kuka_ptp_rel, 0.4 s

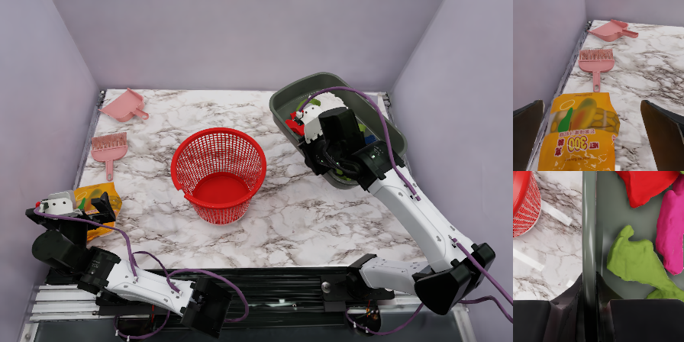R joints 30 68 73 -49 4 -9, 276 -158 260, 63 31 -71, 56 -82 14, 8. L joints 71 16 10 5 60 0, 194 420 202, 98 19 -2, 19 -98 -1, 104. Camera -174 22 958, 51 -5 -86, -3 -100 4

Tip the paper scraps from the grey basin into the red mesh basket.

R: PTP_REL {A1 0.01, A2 -0.06, A3 0.00, A4 -0.02, A5 0.00, A6 -0.01}
R: GRIP(0.0)
